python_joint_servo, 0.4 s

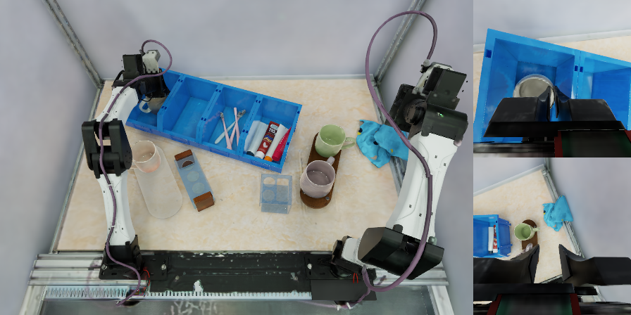R joints -23 76 93 -59 0 0, 309 -433 316, 68 -27 -68, -38 -93 -1, 45. L joints 2 137 117 -21 19 -1, 621 263 92, 72 -31 -62, -21 -95 23, 7. Camera -159 -26 964, 49 2 -87, 0 -100 -3
right.servo_j([-0.393, 1.322, 1.620, -1.025, -0.007, 0.001])
right.gripper.move(0.045)
left.servo_j([0.031, 2.386, 2.046, -0.368, 0.328, -0.024])
left.gripper.move(0.007)

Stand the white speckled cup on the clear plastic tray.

left.servo_j([0.035, 2.324, 2.056, -0.341, 0.334, -0.018])
left.gripper.move(0.000)
